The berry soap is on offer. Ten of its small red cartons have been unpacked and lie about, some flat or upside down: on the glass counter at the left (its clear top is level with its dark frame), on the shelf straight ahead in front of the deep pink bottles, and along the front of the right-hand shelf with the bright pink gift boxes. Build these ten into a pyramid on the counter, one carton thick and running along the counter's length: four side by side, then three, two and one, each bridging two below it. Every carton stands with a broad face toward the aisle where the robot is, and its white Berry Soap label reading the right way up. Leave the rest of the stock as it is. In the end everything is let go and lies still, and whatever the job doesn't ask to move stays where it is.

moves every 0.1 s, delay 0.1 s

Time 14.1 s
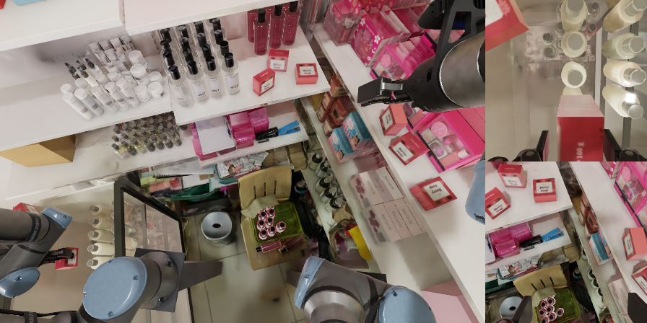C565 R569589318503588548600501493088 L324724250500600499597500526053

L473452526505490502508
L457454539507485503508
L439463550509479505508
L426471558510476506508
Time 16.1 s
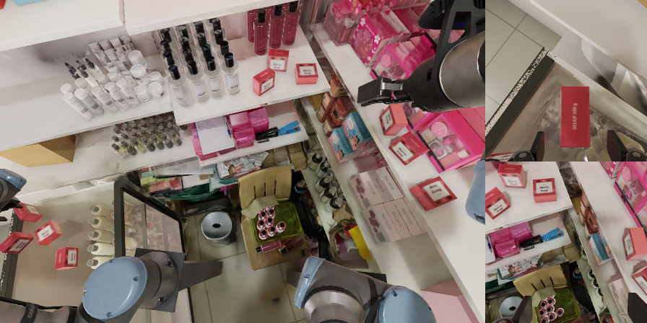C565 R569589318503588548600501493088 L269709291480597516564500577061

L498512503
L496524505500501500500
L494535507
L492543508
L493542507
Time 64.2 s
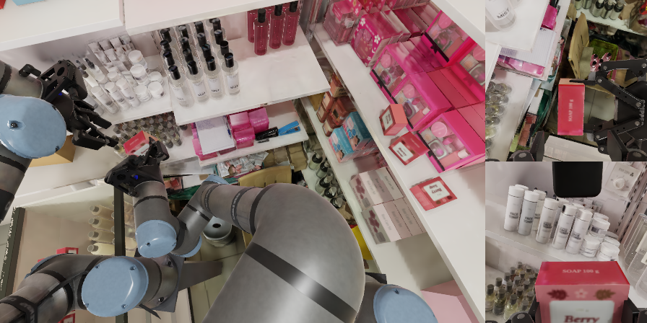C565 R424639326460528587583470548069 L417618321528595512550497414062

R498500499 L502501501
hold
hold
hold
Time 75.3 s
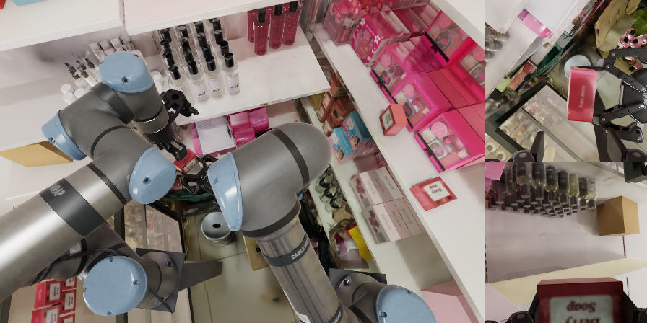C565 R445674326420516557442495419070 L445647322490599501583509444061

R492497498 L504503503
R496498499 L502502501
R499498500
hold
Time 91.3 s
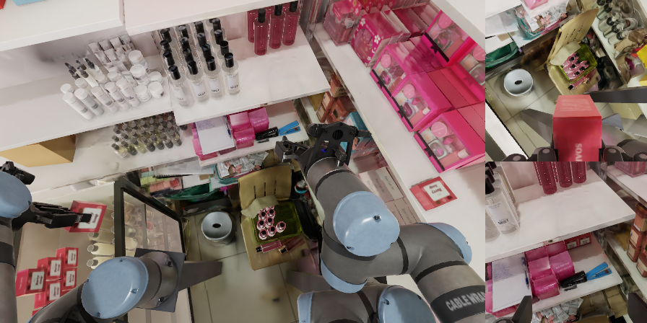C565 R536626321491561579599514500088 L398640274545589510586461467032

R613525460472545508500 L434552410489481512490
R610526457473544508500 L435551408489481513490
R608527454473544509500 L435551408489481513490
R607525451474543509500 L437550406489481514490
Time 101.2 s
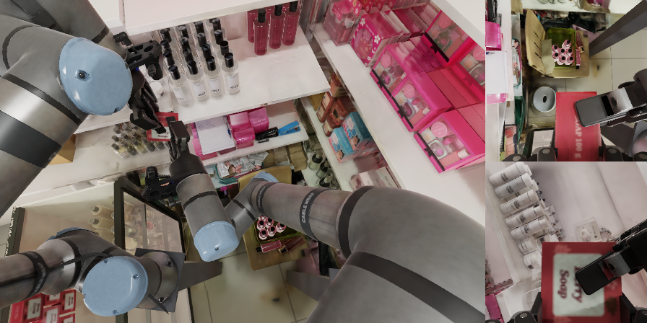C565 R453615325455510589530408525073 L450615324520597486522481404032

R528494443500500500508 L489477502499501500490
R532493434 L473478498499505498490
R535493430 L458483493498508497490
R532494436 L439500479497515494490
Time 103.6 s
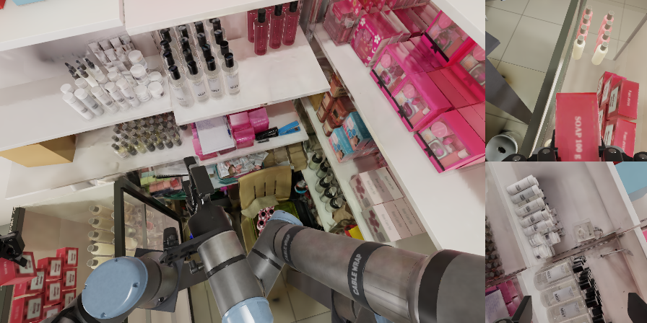C565 R467612297455510589530408525088 L347656241517587455412493453032

L446542438501522493490
L462539456500515496490
L475536470500510497490
L486531483500506498490
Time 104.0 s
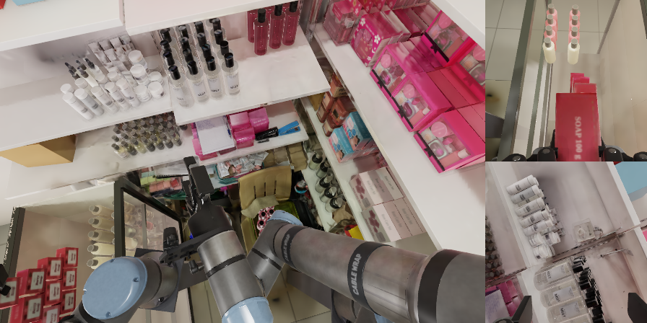C565 R467612297455510589530408525088 L334666226514587452404499471032

L492525490500503499490
L496519495
L498514497
L499509498500500500521
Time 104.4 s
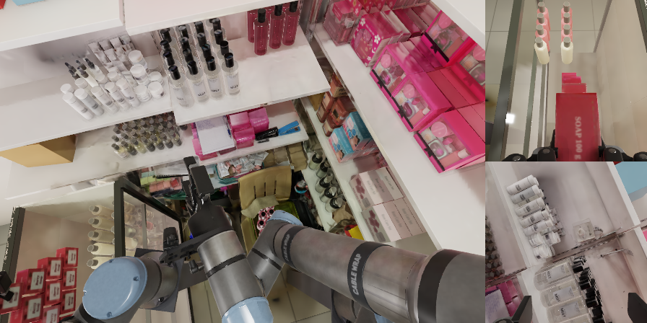C565 R467612297455510589530408525088 L331672223513587452403500474032

L500506499500500500521
L500504499500500500521
L500502499500500500521
L500502499500500500520
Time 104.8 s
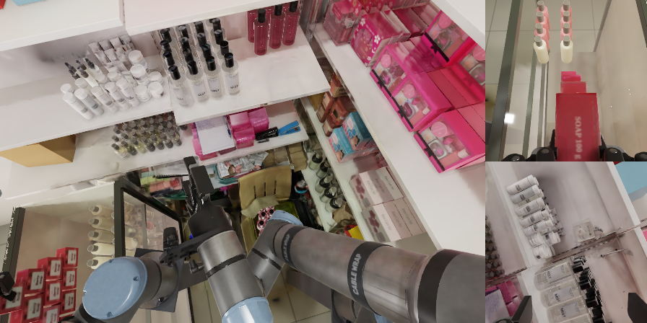C565 R467612297455510589530408525088 L331674222513587452403500474041

hold
hold
hold
hold
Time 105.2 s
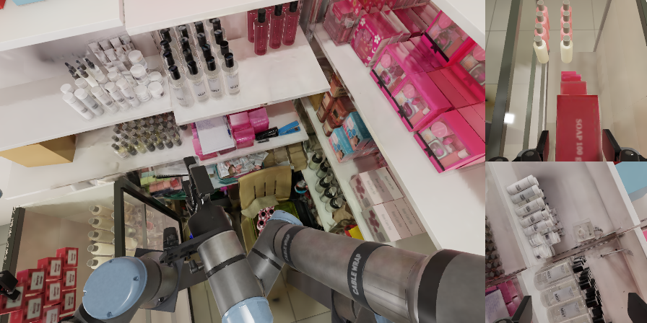C565 R467612297455510589530408525088 L331674222513587452403500474053

hold
L498489506
L497478513
L494459523
L491443533
L490434537
L490430540
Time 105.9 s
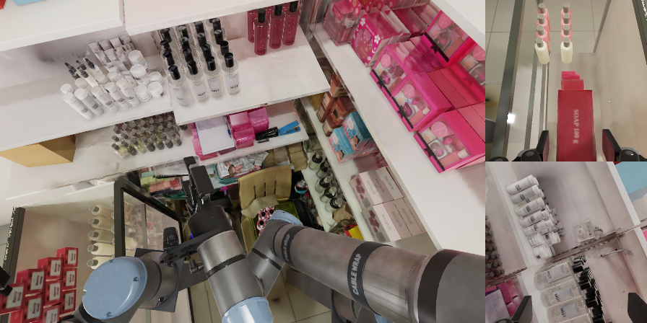C565 R467612297455510589530408525088 L330667226513587452403500474053

L491436536
L493443533
L495459523
L497473516
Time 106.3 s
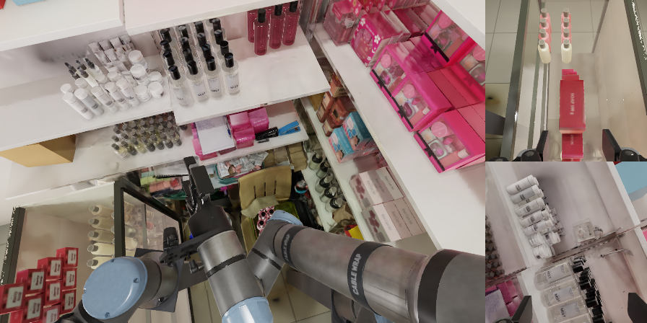C565 R467612297455510589530408525088 L328653234513587452403500474053

L499484509
L499491505
L500495503
L500497502
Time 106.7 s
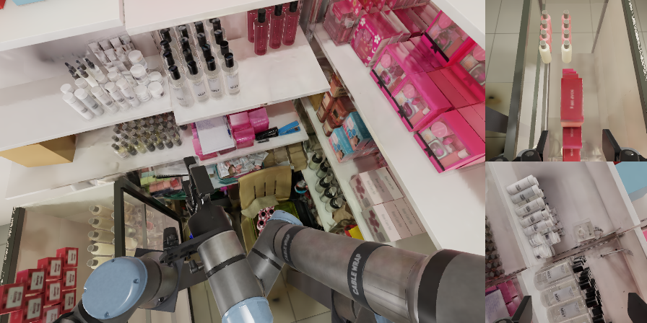C565 R467612297455510589530408525088 L327647237513587452403500474053

L500498502
hold
hold
hold
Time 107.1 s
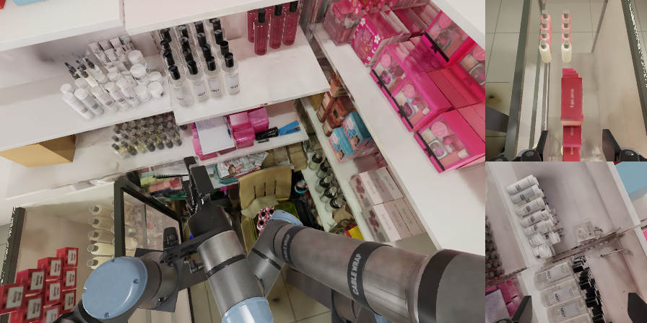C565 R467612297455510589530408525088 L327646238513587452403500474053

hold
hold
hold
hold
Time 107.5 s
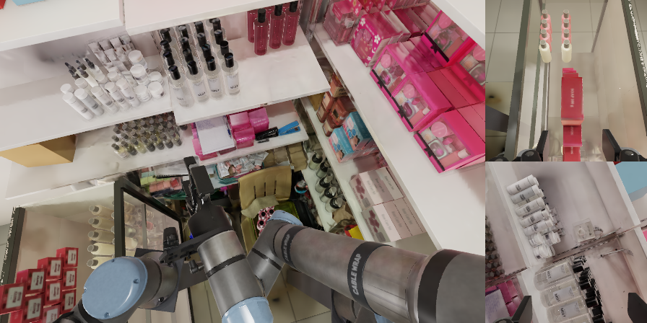C565 R467612297455510589530408525088 L327646238513587452403500474053

hold
hold
hold
hold
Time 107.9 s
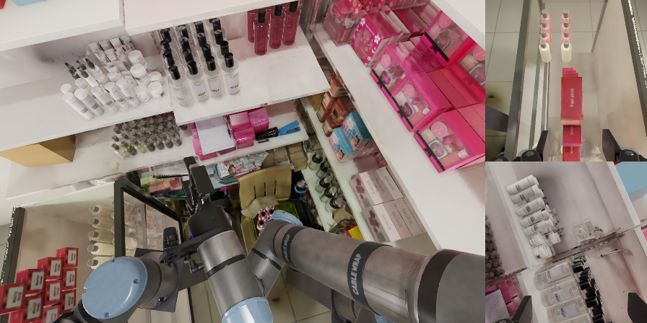C565 R467612297455510589530408525088 L327646238513587452403500474053

hold
hold
hold
hold
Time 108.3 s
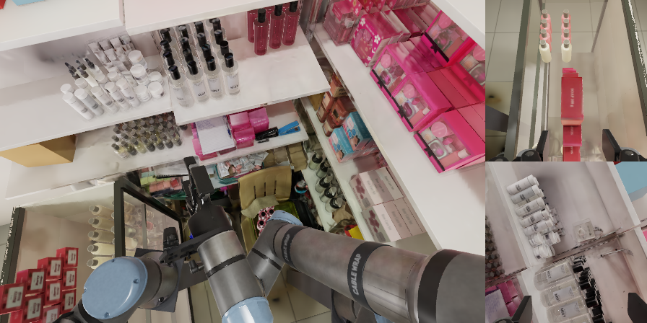C565 R467612297455510589530408525088 L327646238513587452403500474053

done
